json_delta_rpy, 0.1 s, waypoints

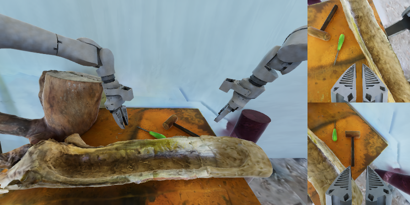R 380 -343 206, 30 17 -94, 74 -66 12, 59. L 342 175 178, -10 -17 -98, -95 32 4, 23. Base. Camera -117 24 581, 87 -1 -50, -1 -100 1

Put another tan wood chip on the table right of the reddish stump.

{"right": {"position": {"x": -0.1, "y": 0.0, "z": 0.2}, "rotation": {"roll": 0.6, "pitch": 0.1, "yaw": 0.1}, "grip": 0.50}, "left": {"position": {"x": -13.0, "y": -14.6, "z": 12.0}, "rotation": {"roll": -1.2, "pitch": 0.0, "yaw": -3.1}, "grip": 0.20}}
